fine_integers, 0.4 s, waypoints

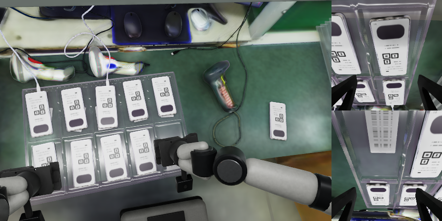R 463 32 94, 35 1 -94, -5 100 0, 74. L 433 394 91, 27 0 -96, -2 100 0, 79. Camera 400 165 772, 23 -18 -96, -15 -98 15
46340,3249,9365,-674,27840,73,7450,43267,39386,9118,-235,28708,2,7910

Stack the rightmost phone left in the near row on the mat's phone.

45810,9837,6937,-971,27848,121,7598,43255,39401,9130,-235,28715,7,7867
